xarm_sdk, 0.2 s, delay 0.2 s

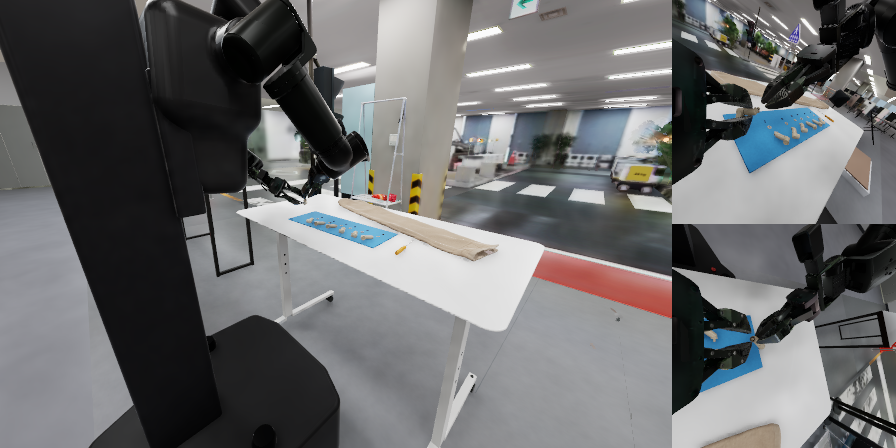R 405 180 105, -2 64 -77, 98 -13 -13, 17. L 410 218 78, 48 -77 -42, -61 5 -79, 15. Camera -281 -703 361, 66 67 -33, 71 -70 0
right.set_servo_cartesian([405.4, 179.8, 105.4, -170.2, -38.6, 76.2])
right.set_gripper_position(157)
left.set_servo_cartesian([409.9, 217.8, 78.1, -118.0, -26.5, -134.6])
left.set_gripper_position(133)

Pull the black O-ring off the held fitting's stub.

right.set_servo_cartesian([408.1, 186.0, 100.6, -170.2, -38.5, 76.2])
right.set_gripper_position(93)
left.set_servo_cartesian([410.0, 217.8, 78.1, -118.0, -26.5, -134.6])
left.set_gripper_position(0)
